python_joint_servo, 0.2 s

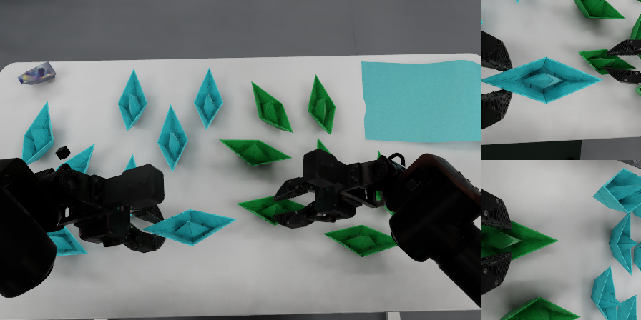R joints -26 -42 42 -103 -7 31 56, 419 -68 45, 6 67 -74, 100 -9 0, 30. L joints -37 61 -48 -137 13 67 -57, 349 148 125, 5 -40 -91, -99 -12 0, 23. Camera 152 1 857, 42 1 -91, 1 -100 0
right.servo_j([-0.461, -0.730, 0.741, -1.792, -0.119, 0.546, 0.972])
right.gripper.move(0.030)
left.servo_j([-0.649, 1.059, -0.830, -2.388, 0.221, 1.166, -0.994])
left.gripper.move(0.023)

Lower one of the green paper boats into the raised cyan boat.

right.servo_j([-0.457, -0.726, 0.744, -1.780, -0.115, 0.534, 0.968])
right.gripper.move(0.021)
left.gripper.move(0.019)
